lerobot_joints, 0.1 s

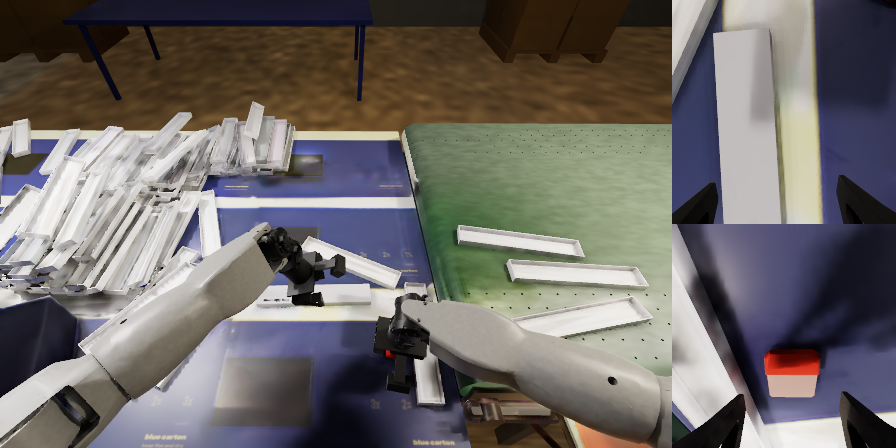R joints -38 -39 72 103 56 16 78, 471 -77 49, 17 -3 -99, 19 98 0, 58. L joints 36 37 -52 -86 -10 26 65, 593 98 92, 7 -43 -90, -99 3 -10, 72. Torso joints -310. Base. Camera 156 59 786, 69 0 -73, 0 -100 0
{"right_j1.pos": -37.6, "right_j2.pos": -38.6, "right_j3.pos": 72.4, "right_j4.pos": 102.7, "right_j5.pos": 55.6, "right_j6.pos": 16.2, "right_j7.pos": 78.0, "right_grip.pos": 65, "left_j1.pos": 35.5, "left_j2.pos": 36.9, "left_j3.pos": -52.5, "left_j4.pos": -85.9, "left_j5.pos": -10.2, "left_j6.pos": 26.3, "left_j7.pos": 64.6, "left_grip.pos": 80, "t1.pos": -310.0, "forward.pos": 0.0, "left.pos": 0.0, "turn_left.pos": 0.0}

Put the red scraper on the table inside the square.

{"right_j1.pos": -37.6, "right_j2.pos": -38.5, "right_j3.pos": 72.6, "right_j4.pos": 100.9, "right_j5.pos": 56.5, "right_j6.pos": 16.7, "right_j7.pos": 76.5, "right_grip.pos": 66, "left_j1.pos": 35.5, "left_j2.pos": 36.9, "left_j3.pos": -52.5, "left_j4.pos": -85.9, "left_j5.pos": -10.2, "left_j6.pos": 26.3, "left_j7.pos": 64.6, "left_grip.pos": 80, "t1.pos": -310.0, "forward.pos": 0.0, "left.pos": 0.0, "turn_left.pos": 0.0}
